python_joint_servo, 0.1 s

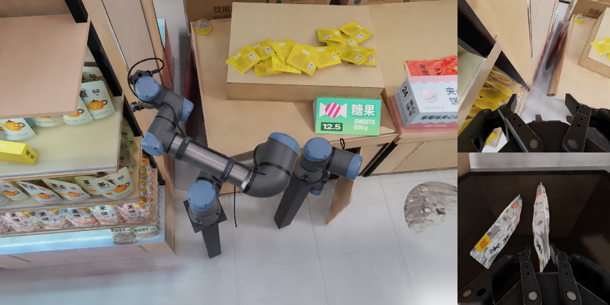R joints -135 -239 -34 39 103 152, 258 -642 190, 57 -25 -78, 27 96 -11, 39. L joints -44 -53 -111 -85 71 40, 366 341 1340, 47 1 -88, 4 -100 0, 87. Camera -491 361 2463, 42 -18 -89, -39 -92 0
right.servo_j([-2.361, -4.165, -0.585, 0.679, 1.797, 2.653])
right.gripper.move(0.039)
left.servo_j([-0.769, -0.924, -1.936, -1.489, 1.243, 0.690])
left.gripper.move(0.087)

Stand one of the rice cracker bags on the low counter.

right.servo_j([-2.336, -4.167, -0.583, 0.683, 1.763, 2.676])
right.gripper.move(0.040)
left.gripper.move(0.088)
